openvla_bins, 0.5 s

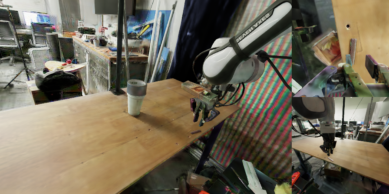R 233 109 630, -13 89 43, -49 -43 75, 27. Camera 411, 11 -89 -45

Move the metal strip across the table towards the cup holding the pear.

128 132 130 128 129 129 81
